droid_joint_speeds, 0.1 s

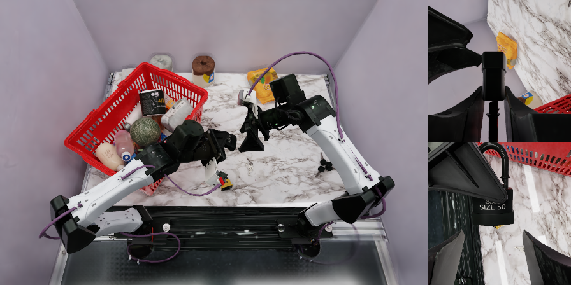R joints 30 85 97 -65 -46 -30, 227 -45 303, -1 83 -56, 97 -13 -21, 77. L joints -51 64 62 -28 15 100, 227 10 289, 32 -81 -49, -15 47 -87, 24. Camera -151 56 973, 47 -2 -88, 0 -100 2

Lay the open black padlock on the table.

[0.09, 0.01, -0.13, 0.17, 0.05, 0.08, 0.24, 0.00, 0.00, 0.00, 0.00, 0.00, 0.00, 1.00]
